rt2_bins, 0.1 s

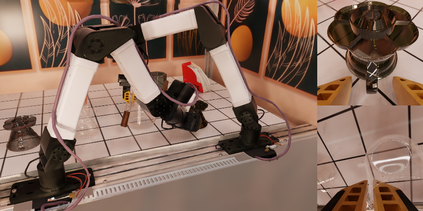R 272 23 94, 3 12 -99, -26 -96 -12, 6. L 155 -153 33, 55 -64 -54, -76 -65 0, 53. Camera -615 256 467, 86 -33 -39, -36 -93 1

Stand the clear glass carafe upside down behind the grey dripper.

0 129 128 135 129 127 128 255 125 131 130 128 128 128 108
